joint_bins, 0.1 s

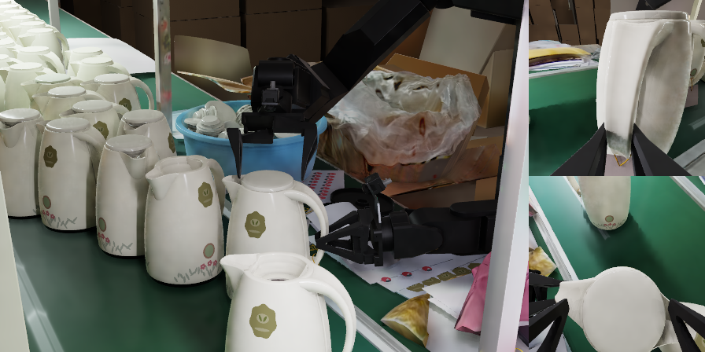R joints -43 17 44 -91 -46 11 70, 494 9 226, 34 55 -76, 85 -53 0, 99. L joints -3 -9 -18 94 7 -8 -4, 432 75 119, 90 -43 -9, -43 -90 0, 21. Camera 1036 1059 664, -42 -83 -35, -89 45 0

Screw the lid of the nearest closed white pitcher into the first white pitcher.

129 128 128 128 128 128 127 255 128 128 128 128 128 128 128 0
